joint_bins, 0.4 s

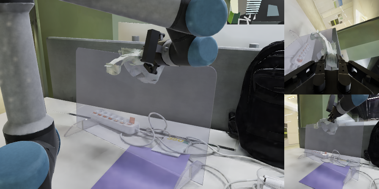R joints -234 -92 106 -41 -20 -226, 493 -51 422, 58 80 -16, 34 -6 94, 25. Camera -283 -409 555, 86 41 -31, 43 -90 0

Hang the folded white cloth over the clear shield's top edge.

128 128 128 128 128 128 1
